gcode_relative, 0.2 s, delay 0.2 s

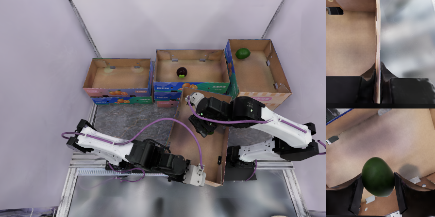R 100 -92 303, 40 37 -84, 72 -70 3, 59. L -95 -18 244, -19 -71 -68, -95 30 -4, 4. Camera -180 47 955, 49 3 -87, -1 -100 -5

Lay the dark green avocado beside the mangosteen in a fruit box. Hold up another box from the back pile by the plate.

T1 G91 G1 X-0.9 Y0.3 Z-22.1 A-1.4 B1.1 C0.0 S48.5
T2 G91 G1 X0.0 Y0.0 Z0.0 A0.0 B0.0 C0.0 S1.0
